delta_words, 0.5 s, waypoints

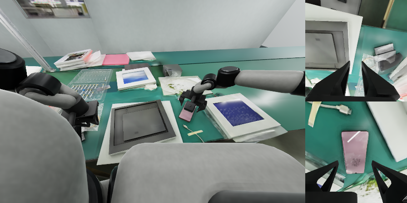R 220 406 344, 0 100 0, -84 0 54, 89. L -238 320 185, 0 100 3, -96 0 -26, 30. Base. Camera 447, 0 72 69, 100 0 0

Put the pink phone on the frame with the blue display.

R left 1 down 23 ccw 1 open 1 L right 0 tipaway 0 open 1 B500500500
